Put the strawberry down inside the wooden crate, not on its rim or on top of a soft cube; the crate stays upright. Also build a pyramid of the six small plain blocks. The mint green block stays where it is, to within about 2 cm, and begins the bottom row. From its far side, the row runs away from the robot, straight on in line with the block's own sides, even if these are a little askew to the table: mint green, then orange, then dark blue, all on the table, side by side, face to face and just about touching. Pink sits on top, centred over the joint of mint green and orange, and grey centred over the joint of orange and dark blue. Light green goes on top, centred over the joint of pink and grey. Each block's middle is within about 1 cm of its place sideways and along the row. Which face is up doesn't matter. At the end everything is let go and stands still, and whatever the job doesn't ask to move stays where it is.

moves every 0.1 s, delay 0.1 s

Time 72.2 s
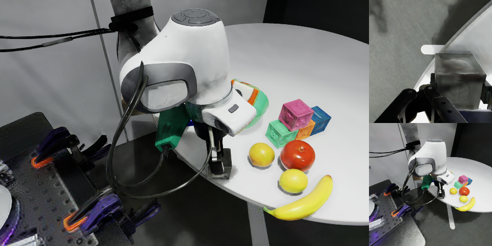C544 R518613341517598500505499600049e450456327

R498452500499498500490
R503449502499495500490
R506450503499494501490
R516456506499494501490
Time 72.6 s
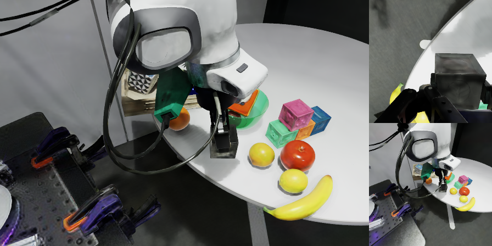C544 R520595343518598501499500600049e439447322

R522462510499494501490
R526476514499494500490
R526484514500495500490
R527492514500495500490
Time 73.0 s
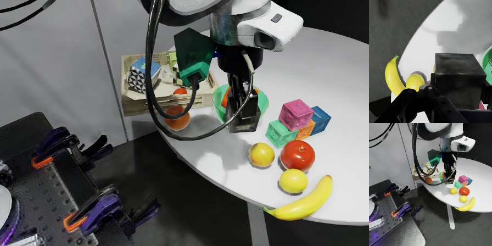C544 R530582348518598502490500600049e436444319

R529496515500495501490
R530499516499496501490
R530501516500496501490
R530501516500495500490
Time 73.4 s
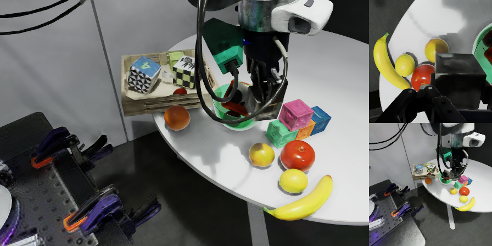C544 R542581354517598503483500599049e441448323

R530501515500495500490
R530500515500496501490
R530500516500496501490
R531500516500495501490
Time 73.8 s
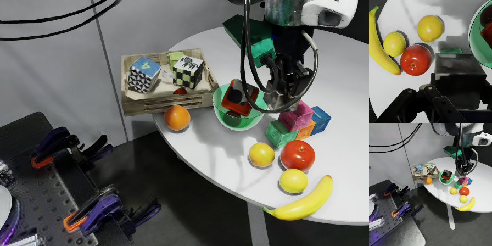C544 R554581361517598504476500597049e449455327

R529501516499495500490
R530501517500496500490
R531501516500496500490
R531502515500495501490
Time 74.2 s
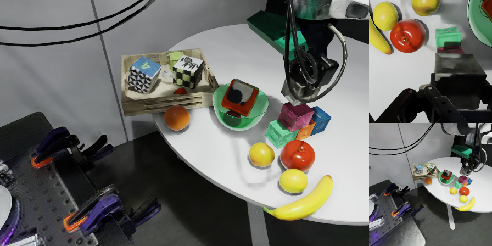C544 R566582367517598505470500595049e456463330

R530502515500495501490
R528504515500496501490
R524505513499497500490
R518505510499497500490
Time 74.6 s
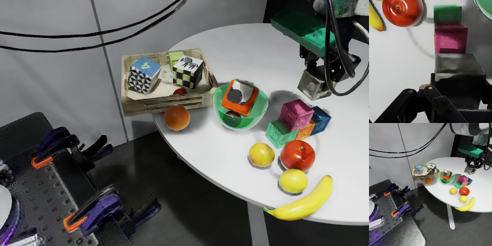C544 R577583373516599506464500593049e463472332

R513505507
R511505504500498501490
R510506504
R508505504500498500490
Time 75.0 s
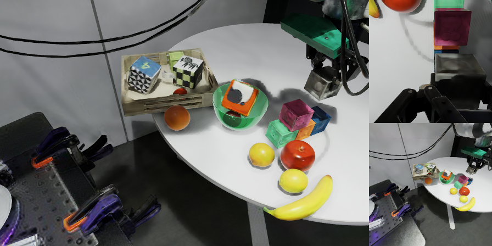C544 R582586376515599507461499592049e467478333

R505503503
R503504502
R503506501
R502507501
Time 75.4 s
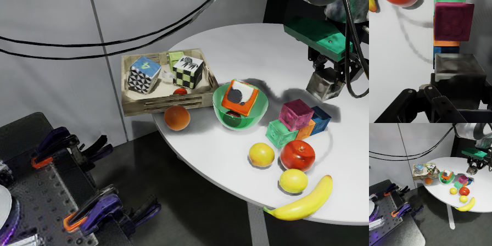C544 R583588377515599507460500592049e469481333

R503506501
R502503501
R502501501
hold
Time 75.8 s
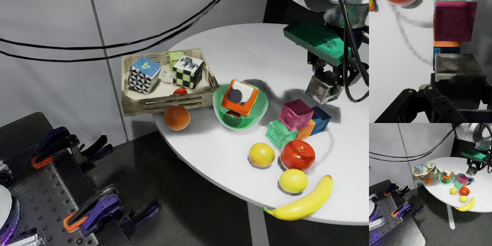C544 R584589377515599507460500592049e469482333

hold
hold
hold
hold
hold
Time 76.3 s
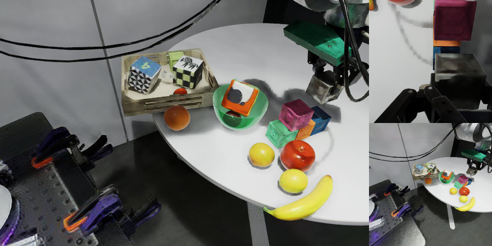C544 R584589377515599507460500592049e470483333

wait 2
R499512499
R499524499
R500520500
R501515501
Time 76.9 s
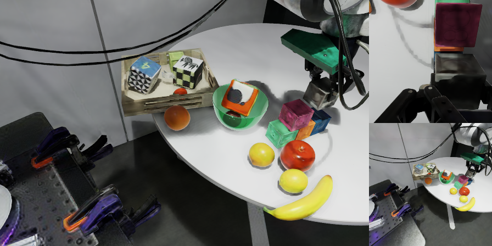C544 R584597377516599506460500592049e471486334

R500510501
R499513500
R500513501
R499509501
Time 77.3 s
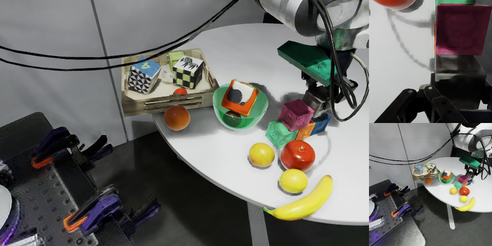C544 R584601376515599506460500592048e472488334

R499508500
R500507500
R499506500
R498505500
